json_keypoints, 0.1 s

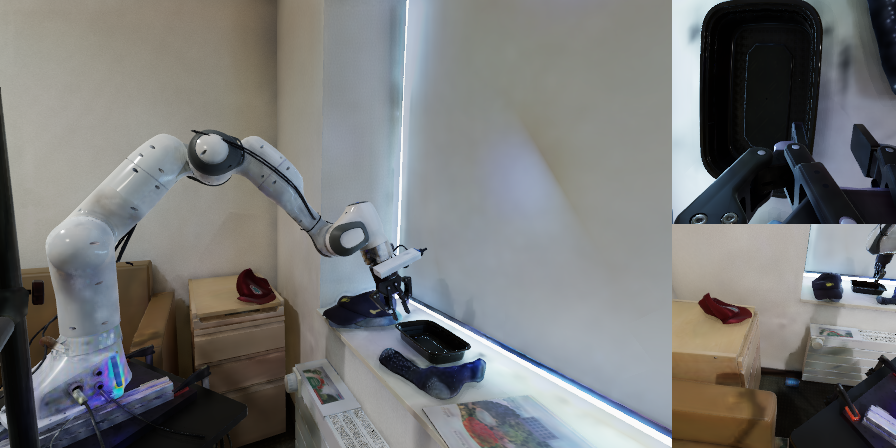R 548 -550 161, 14 -37 -92, -72 60 -35, 40. Camera -366 -812 543, 88 46 -13, 47 -88 1
{"arm": {"points": [531.8, -505.4, 271.3, 569.8, -567.6, 171.4, 526.5, -531.4, 150.5]}}

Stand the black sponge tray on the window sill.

{"arm": {"points": [516.1, -486.7, 294.3, 552.6, -549.2, 194.1, 509.6, -513.3, 173.7]}}
